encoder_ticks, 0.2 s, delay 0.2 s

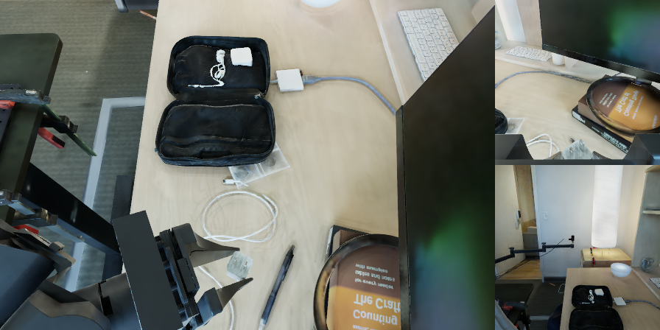R joints -37 140 104 9 -54 -22, 561 -256 141, 90 34 -27, 35 -94 -1, 34. Camera 567 -324 542, 4 46 -89, 100 -7 1
1633,3640,3231,2153,1433,1803,34

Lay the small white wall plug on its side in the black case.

1681,3564,3152,2102,1512,1792,0
